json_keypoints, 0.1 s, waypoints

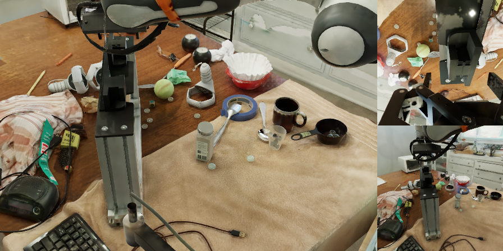R 781 79 326, 29 -33 -90, 77 64 1, 84. Camera 33 787 879, 46 -62 -64, -80 -60 0
{"arm": {"points": [746.6, 118.8, 433.4, 741.1, 46.0, 324.9, 821.1, 112.2, 326.2]}}

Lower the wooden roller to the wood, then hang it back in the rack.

{"arm": {"points": [757.9, 121.6, 411.4, 752.3, 49.5, 302.3, 830.8, 118.5, 302.7]}}
